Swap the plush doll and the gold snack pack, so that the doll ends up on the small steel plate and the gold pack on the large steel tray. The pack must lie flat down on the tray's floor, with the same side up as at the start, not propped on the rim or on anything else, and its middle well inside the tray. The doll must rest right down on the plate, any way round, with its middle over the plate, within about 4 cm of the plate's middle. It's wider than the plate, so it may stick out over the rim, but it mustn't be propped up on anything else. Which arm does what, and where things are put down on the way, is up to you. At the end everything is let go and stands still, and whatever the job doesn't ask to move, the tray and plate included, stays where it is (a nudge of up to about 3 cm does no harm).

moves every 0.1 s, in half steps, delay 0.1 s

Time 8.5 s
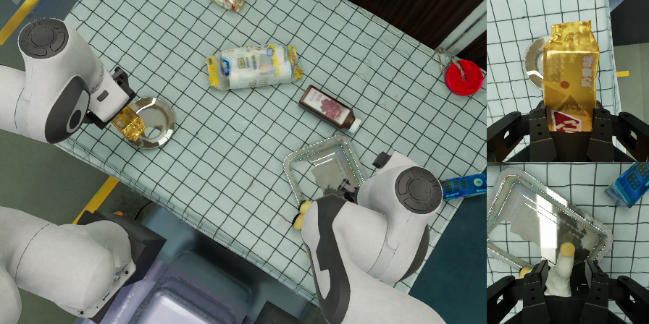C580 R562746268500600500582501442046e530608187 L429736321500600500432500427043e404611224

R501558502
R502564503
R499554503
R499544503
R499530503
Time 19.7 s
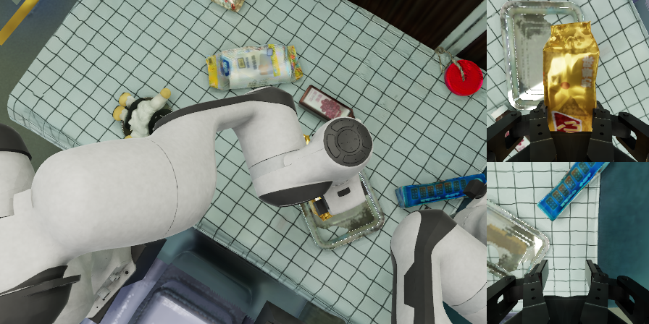C580 R596728252500600501581501442045e528608173 L539736282500600500408500461042e442612253

R549498473 L583590478
R539498480 L559600489
R521500492 L523592499
R506500498 L512576500
L503554498
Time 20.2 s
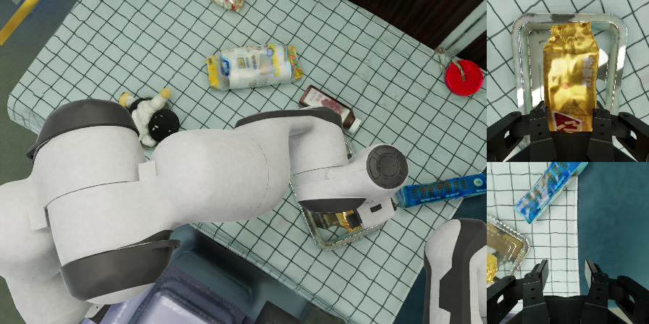C580 R606727247500600501582501442045e530608175 L555758278499600500408499462042e463624262

L502546499
L503538501
L503532501
L504524500
L503520498
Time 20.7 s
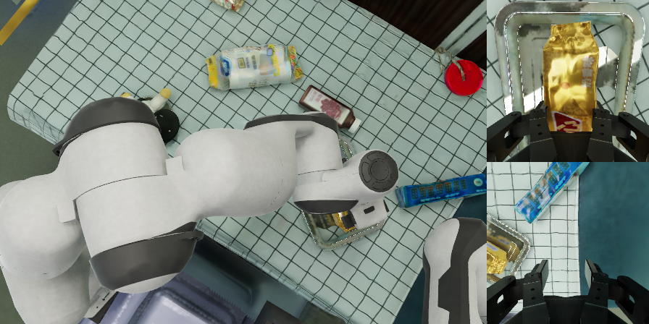C580 R606727247500600501582501442045e530608175 L555767278499600500408499462042e468628264

L503514498
L503508501
L503504501
hold
L501504497
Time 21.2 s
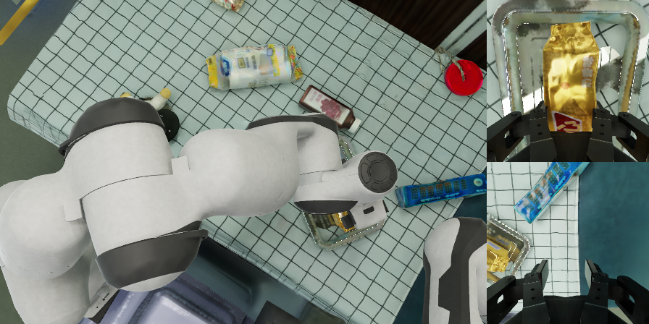C580 R606727247500600500582501442045e531608175 L555769278499600500408500462042e469629264

L501504497
hold
hold
hold
hold
L500500500499502498533
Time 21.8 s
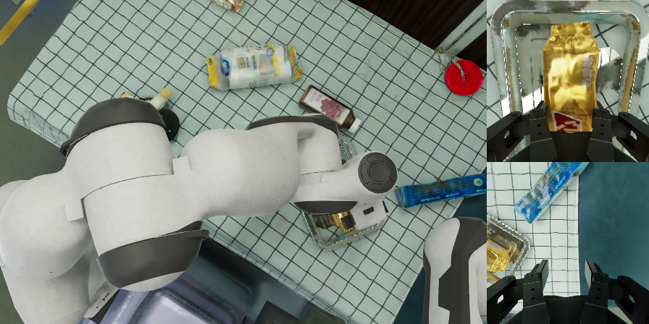C580 R606727247500600500582501442045e531608175 L555769278499600500408500462042e469629264

L500500500499502498533
L497502499500500500533
L497500499500500500526
L499500498500500500517
L500500500500500500509
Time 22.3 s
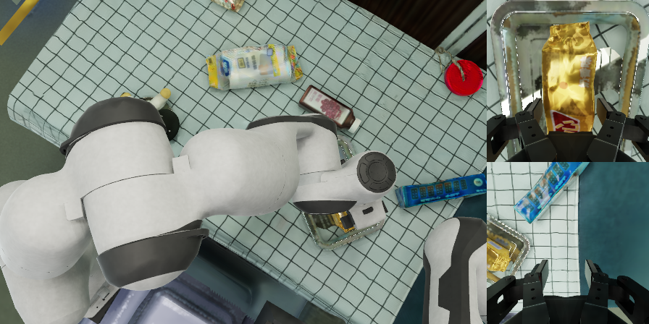C580 R606727247500600500582501442045e531608175 L555769278500600500407500462071e469629264

hold
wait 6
L500480500
L500460500
L497428499
L493412497
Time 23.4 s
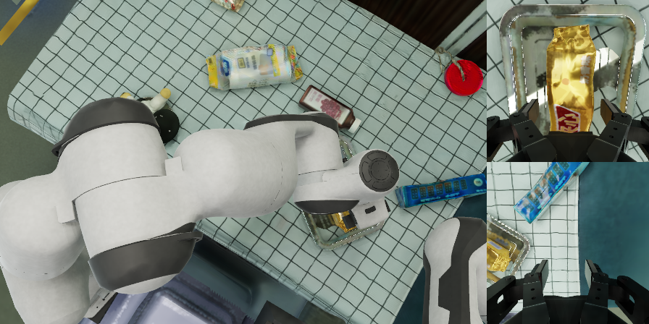C580 R606727247500600500582501442045e531608175 L556764278500600500408500462075e466627263

L483408496
L475412494
L471428492
L471438492
L476458492
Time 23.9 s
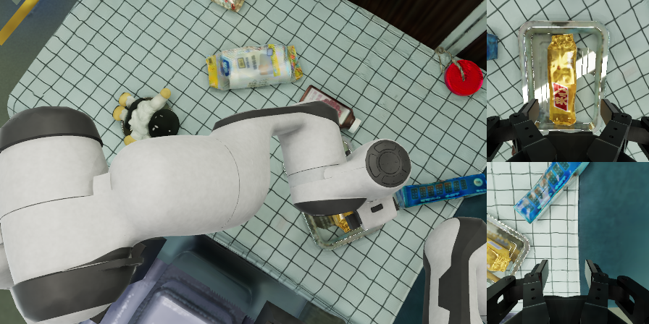C580 R606727247500600500582501442045e531608175 L551742277500600500408500462075e453617257

L480466494
L488486496
L494496499
hold
hold
